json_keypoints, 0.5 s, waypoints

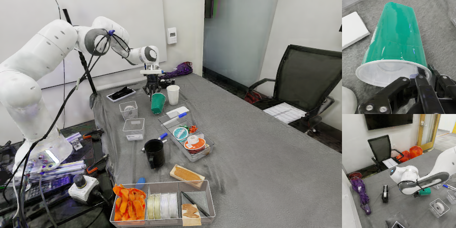R 559 241 60, -32 -51 -80, -85 52 1, 9. Camera 260 -731 621, 33 75 -57, 89 -44 -7
{"arm": {"points": [597.6, 301.8, 155.6, 571.1, 233.3, 59.6, 546.4, 248.5, 59.9]}}

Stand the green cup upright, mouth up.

{"arm": {"points": [555.3, 271.8, 243.1, 546.1, 251.2, 124.8, 527.7, 258.8, 126.7]}}
